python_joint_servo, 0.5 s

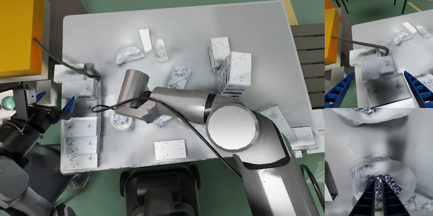R joints -95 -16 99 -63 87 -71 66, 388 -5 67, 1 -15 -99, 100 8 0, 10. L joints -7 19 29 -125 -135 -81 -68, 439 324 206, 78 -19 -59, -25 -97 -2, 101. Camera 267 -23 754, 18 -3 -98, -9 -100 1
right.servo_j([-1.660, -0.274, 1.725, -1.099, 1.513, -1.245, 1.143])
right.gripper.move(0.010)
left.servo_j([-0.119, 0.327, 0.505, -2.186, -2.363, -1.416, -1.192])
left.gripper.move(0.101)

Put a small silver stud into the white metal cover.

right.servo_j([-1.653, -0.270, 1.728, -1.087, 1.516, -1.242, 1.137])
right.gripper.move(0.009)
